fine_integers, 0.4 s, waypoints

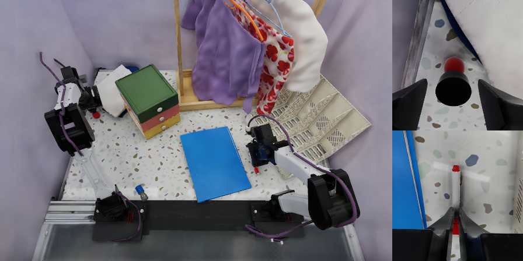R 208 -241 18, 35 11 -93, 27 -96 -1, 8. L 451 502 59, 38 14 -92, 35 -94 0, 73. Camera -167 11 968, 49 0 -87, 0 -100 0
20811,-24109,1836,-30031,-4088,-5666,843,45109,50160,5894,-29570,-5339,-6188,7287

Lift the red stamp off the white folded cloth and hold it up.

20677,-24152,1884,-30093,-4107,-5577,0,45238,50217,5907,-29538,-5333,-6275,7236
